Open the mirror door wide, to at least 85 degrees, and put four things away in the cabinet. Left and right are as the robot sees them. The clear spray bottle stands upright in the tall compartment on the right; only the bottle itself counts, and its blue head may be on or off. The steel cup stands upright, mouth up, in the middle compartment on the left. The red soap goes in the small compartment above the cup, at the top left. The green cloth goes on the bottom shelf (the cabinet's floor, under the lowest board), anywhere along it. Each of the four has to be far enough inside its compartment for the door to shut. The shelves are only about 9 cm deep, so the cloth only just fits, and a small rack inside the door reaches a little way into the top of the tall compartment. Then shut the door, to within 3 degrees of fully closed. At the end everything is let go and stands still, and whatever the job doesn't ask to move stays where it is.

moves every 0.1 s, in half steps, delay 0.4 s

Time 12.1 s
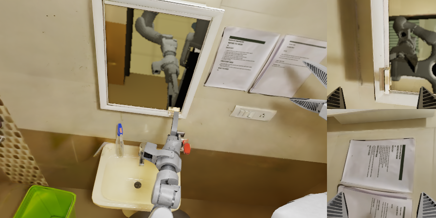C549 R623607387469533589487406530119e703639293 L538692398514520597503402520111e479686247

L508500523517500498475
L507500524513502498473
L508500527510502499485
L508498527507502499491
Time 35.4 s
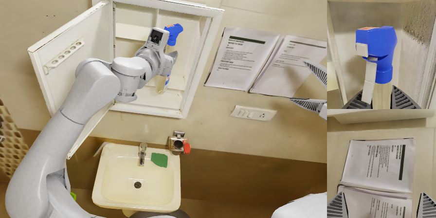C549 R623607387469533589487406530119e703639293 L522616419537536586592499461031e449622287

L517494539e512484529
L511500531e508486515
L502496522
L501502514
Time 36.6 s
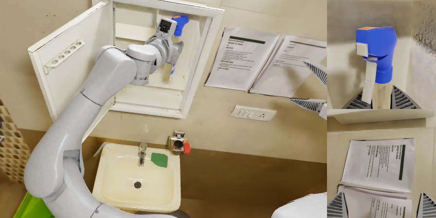C549 R623607387469533589487406530119e703639293 L527616434537535586592499461036e453619299

hold
hold
L493498480
L484498462
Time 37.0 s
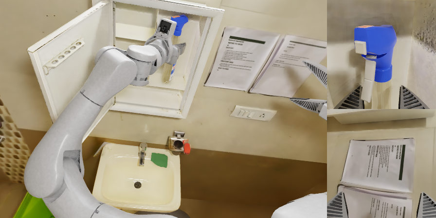C549 R623607387469533589487406530119e703639293 L527617435536535587592499462058e453619298

L472486446
L469474440
L465464435
L464460433e484464432
L463456434e488462430
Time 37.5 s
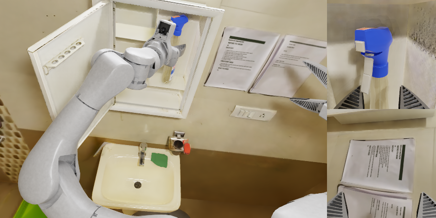C549 R623607387469533589487406530119e703639293 L526615429537534587592499461058e451618294

L462452436
L470464450
L476478464
L487490482
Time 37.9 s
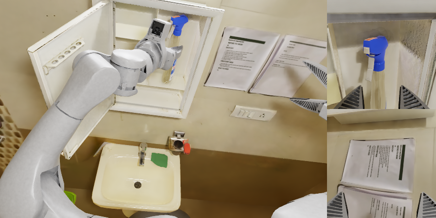C549 R623607387469533589487406530119e703639293 L521608416537535586592499461058e448614283

L495498493
hold
hold
hold
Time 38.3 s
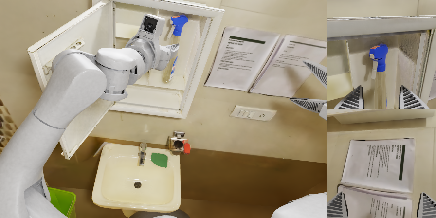C549 R623607387469533589487406530119e703639293 L516601407536534587592499462058e447610273

hold
L510540503494502506500e500508509
L541646509482506515500e500530534
L588770498469514524500e503564561
L572698489475512516500e503550545
L600722454474520518500e509568550
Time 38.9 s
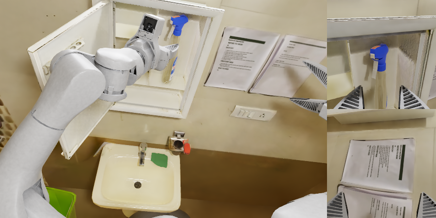C549 R623607387469533589487406530119e703639293 L516602406536535586592500462058e447611274

L650794404471530523500e521608562
L619710415479524514500e516584541
L627668387483528507500e523588533
L653676353486532508500e535610533
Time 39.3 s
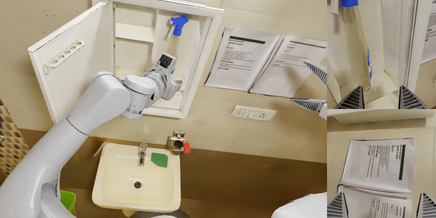C549 R623607387469533589487406530119e703639293 L529641405536553577589506455058e448620282

L666652329486536501500e541614525
L610572387493522496500e531576510
L548528449496508498500e516534504
L514506487
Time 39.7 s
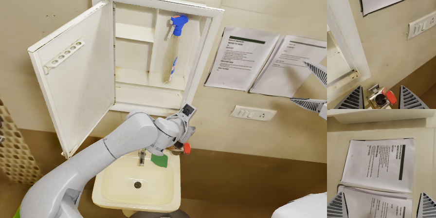C549 R623607387469533589487406530119e703639293 L554686385541567561578508438058e452636290

L505502496
L504500497
L504500497
L504502497
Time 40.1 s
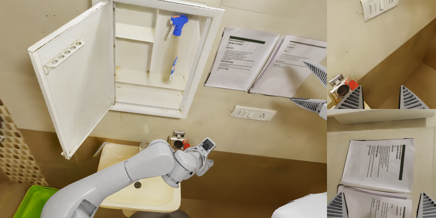C549 R623607387469533589487406530119e703639293 L572700367549570552570505428058e457650293

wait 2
L501500507e501504498
L503504524500494496500e504510500
L503508549501486489500e510520499
L503514570500478484500e514532499
L500526584498472483500e521542503
L497536598499468481500e529550502
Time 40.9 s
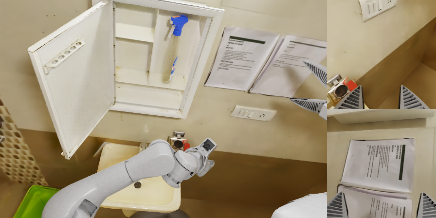C549 R623607387469533589487406530119e703639293 L573700367549570552570505428058e458651293

L489548608502466480500e533556498
L482564604502464480500e538562493
L474578598501464485500e544566490
L471590587502466488500e550566488
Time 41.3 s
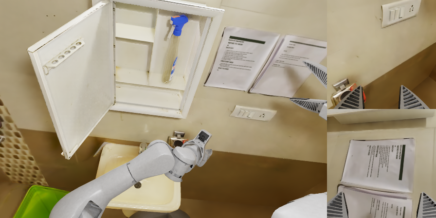C549 R623607387469533589487406530119e703639293 L573704383546564561581498441058e461658293

L472598572506468489500e553566483
L475604555508470493500e555564478
L481606535508474498500e557562474
L490600518511480501500e559558471
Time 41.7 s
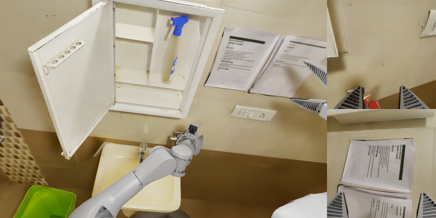C549 R623607387469533589487406530119e703639293 L567717405536557574592490463058e469670292

L504592500511486504500e558552468
L518584485511492506500e557546467
L528570474509496505500e552540467
L535560469509500505500e548534469
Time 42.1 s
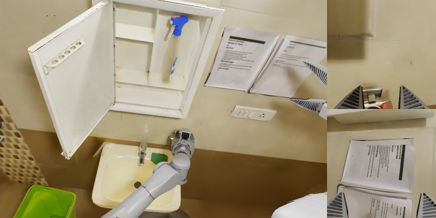C549 R623607387469533589487406530119e703639293 L561736416521551584598490481058e480682288

L539548466509502505500e543526471
L538538468507502504500e536520476
L532526474506502501500e526514482
L520514484e515508490
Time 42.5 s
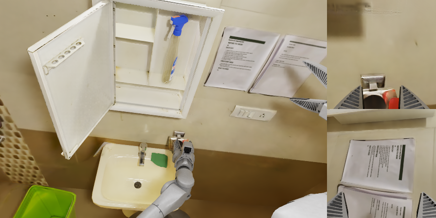C549 R623607387469533589487406530119e703639293 L564751414515544589599496485058e490691282

L508506493e506504494
hold
hold
hold
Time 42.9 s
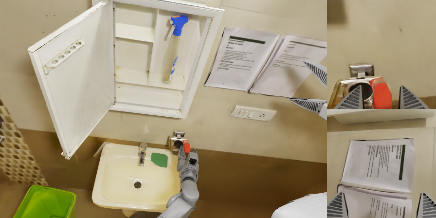C549 R623607387469533589487406530119e703639293 L571757408515540590599499484058e497695278

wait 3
L499506511
L500514521
L501514528
L500512530
L500508525
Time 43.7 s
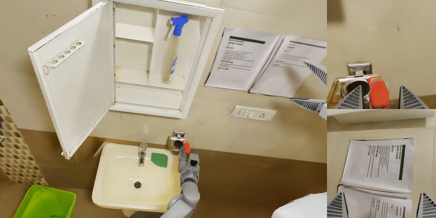C549 R623607387469533589487406530119e703639293 L572758408515540590599499484058e498695278

L501508523
L501506519
L500504516
L499500511502502501495
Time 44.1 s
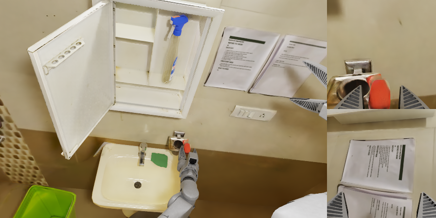C549 R623607387469533589487406530119e703639293 L572762412515540590599499484058e501695281

L499496506502502501495
L498496504502500501494
L496498503499500502494
L497500501499500502494
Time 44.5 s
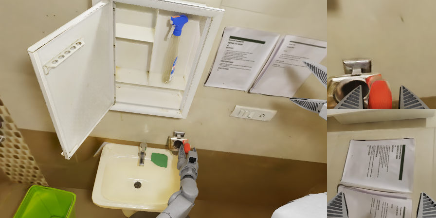C549 R623607387469533589487406530119e703639293 L573764415516540590599499483058e503695283

L497500501500500500494
L497502501500500500494
L500502500500500500494
L500500500500500500494
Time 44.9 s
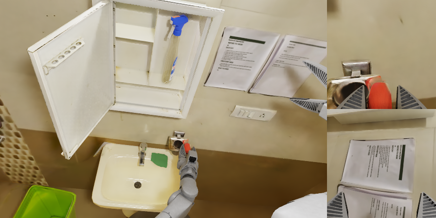C549 R623607387469533589487406530119e703639293 L573763415516539591599499483048e503695284

L501500498500500500494
L500500500500500500494
L502500501500500500494
L503500499500500500494
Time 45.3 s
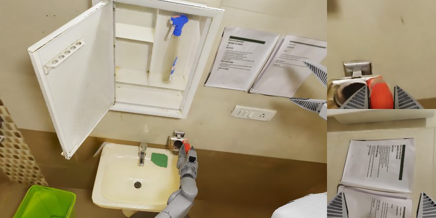C549 R623607387469533589487406530119e703639293 L572764415516539591599500483039e503695284

L503500499500500500494
L503500499500500500495
L503500499500500500495
L503500499500500500507
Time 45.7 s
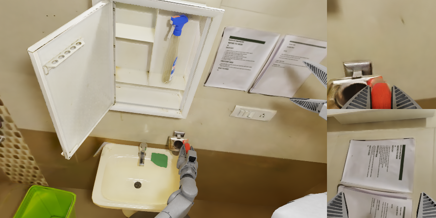C549 R623607387469533589487406530119e703639293 L572763416516539591599500483032e503695284

hold
L498478495
L496454491
L478432474
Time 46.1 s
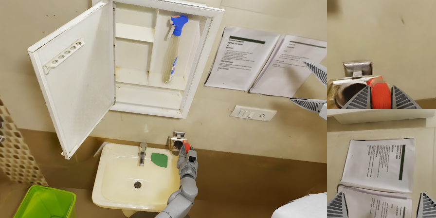C549 R623607387469533589487406530119e703639293 L572763416515539591599500483032e502695284

L462420461
L453416452
L450414450
L450412454
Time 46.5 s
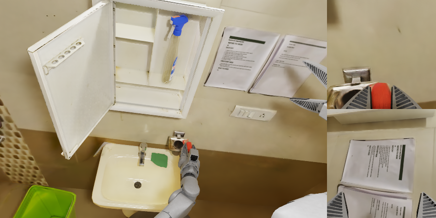C549 R623607387469533589487406530119e703639293 L573756414516539591599499483032e499694282

L447412460
L444410469
L442408473
L440408481
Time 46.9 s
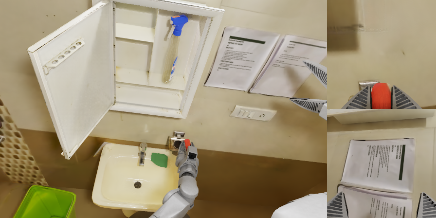C549 R623607387469533589487406530119e703639293 L565738406516539591599499483032e487691273

L439410487499502502500
L438410493
L438406496
L438406496
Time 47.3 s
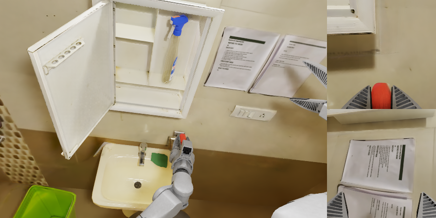C549 R623607387469533589487406530119e703639293 L554718400516539591599499483032e475684268

L437404498e466456484
L437406498e468458483
L441410495
L439408499
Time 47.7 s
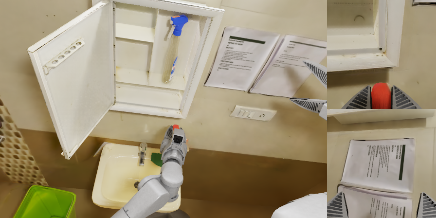C549 R623607387469533589487406530119e703639293 L542699399517540590598498483032e465674265

L436406500503502504500
L438406501
L439412503
L439408508
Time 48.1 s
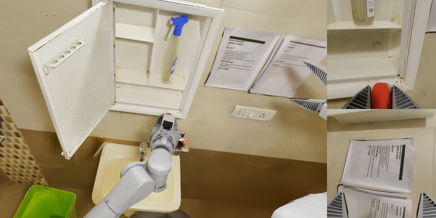C549 R623607387469533589487406530119e703639293 L529680398517540590598498482032e458665263

L438406509
L441406511e477410497
L444404515e480408496
L442400519
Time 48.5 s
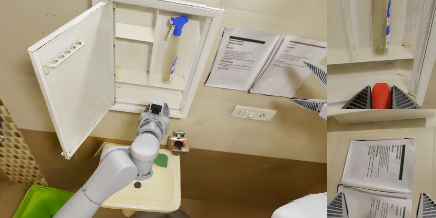C549 R623607387469533589487406530119e703639293 L518661398519539590598498481032e452652261

L447400519
L451402519
L453398520
L455396521
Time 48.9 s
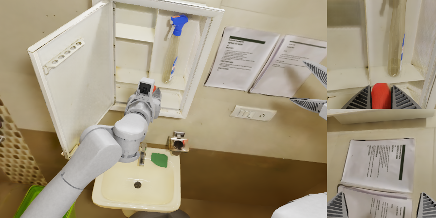C549 R623607387469533589487406530119e703639293 L508644400518540590598498481032e448637260

L455394521
L457394520
L463396518
L472414514
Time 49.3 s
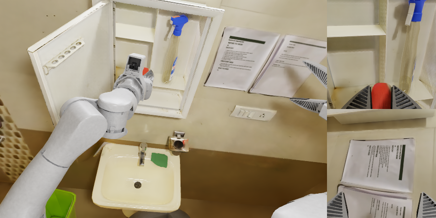C549 R623607387469533589487406530119e703639293 L500628404518541590598498481032e447625264

L479432509e503456511
L489462503e501468498
L487472500
L493490501
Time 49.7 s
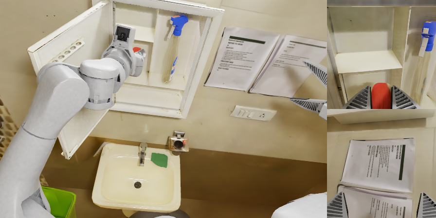C549 R623607387469533589487406530119e703639293 L492611409517540590598499482032e447616270

L493496501
L493496501
L494496499
L496496500
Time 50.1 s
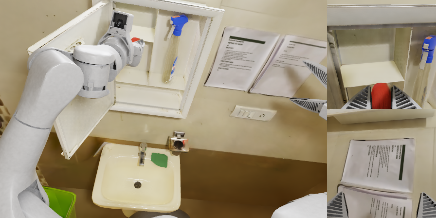C549 R623607387469533589487406530119e703639293 L491605409518539590598499481032e447612271

hold
hold
hold
hold
